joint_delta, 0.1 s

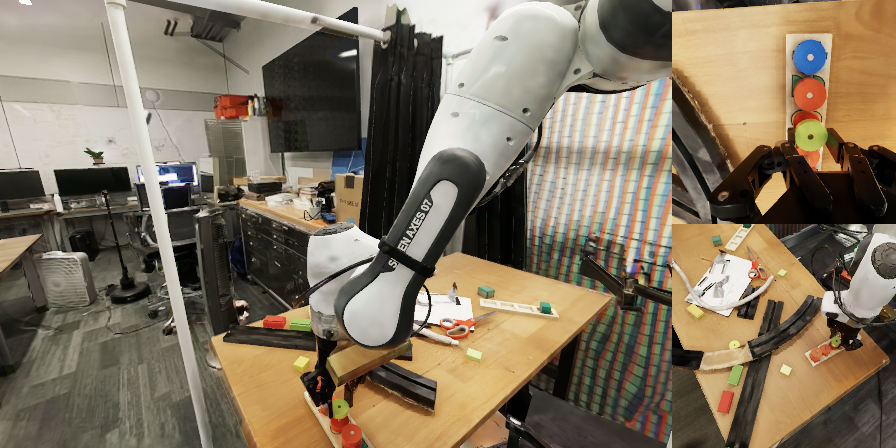R joints 4 12 14 -142 -8 154 38, 455 150 57, -1 0 -100, 24 97 0, 36. Camera 134 463 518, 69 -68 -24, -71 -71 -3

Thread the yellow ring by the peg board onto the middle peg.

R501503499497498506502464
